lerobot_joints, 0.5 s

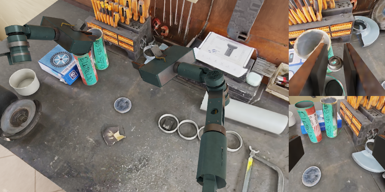R joints -39 93 61 -30 84 56 -84, 675 32 228, 24 85 -47, 96 -27 0, 80. L joints -113 -74 141 -99 10 64 -47, 660 256 226, 78 -9 -62, -16 -99 -6, 16. Camera 214 -255 813, 47 30 -83, 53 -84 0
{"right_j1.pos": -38.8, "right_j2.pos": 93.2, "right_j3.pos": 61.1, "right_j4.pos": -30.1, "right_j5.pos": 84.0, "right_j6.pos": 55.9, "right_j7.pos": -84.1, "right_grip.pos": 100, "left_j1.pos": -112.6, "left_j2.pos": -73.6, "left_j3.pos": 141.0, "left_j4.pos": -98.8, "left_j5.pos": 10.3, "left_j6.pos": 64.5, "left_j7.pos": -47.2, "left_grip.pos": 20}

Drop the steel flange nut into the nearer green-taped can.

{"right_j1.pos": -38.8, "right_j2.pos": 93.2, "right_j3.pos": 61.1, "right_j4.pos": -30.1, "right_j5.pos": 84.0, "right_j6.pos": 55.9, "right_j7.pos": -84.1, "right_grip.pos": 100, "left_j1.pos": -107.3, "left_j2.pos": -67.3, "left_j3.pos": 138.7, "left_j4.pos": -107.3, "left_j5.pos": 4.7, "left_j6.pos": 65.8, "left_j7.pos": -46.3, "left_grip.pos": 1}
